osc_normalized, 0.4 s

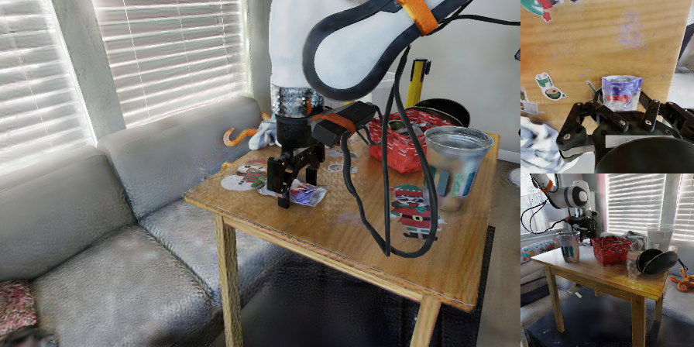R 526 231 -1, 0 0 -100, -22 98 0, 88. Camera 145 595 334, 71 -52 -47, -61 -79 -6

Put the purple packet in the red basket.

[-0.001, 0.000, 0.057, -0.001, 0.005, 0.003, -0.81]
